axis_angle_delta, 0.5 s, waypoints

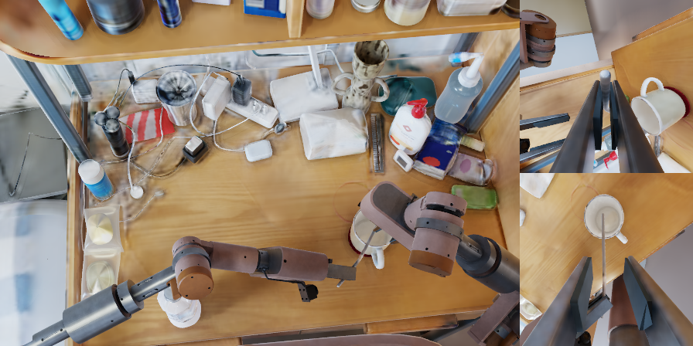R 323 -204 243, 16 5 -99, -66 -74 -14, 27. L 270 -134 185, -11 -91 -39, 22 36 -91, 5. Camera 37 39 1306, 36 -3 -93, -9 -100 0

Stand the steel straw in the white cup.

right position: 0.0 0.1 0.0; rotation: 0.78 -0.07 -0.63 0.2; gripper: 2.6
left position: 2.2 -0.9 -1.8; rotation: 0.40 0.91 -0.04 9.2; gripper: 0.0
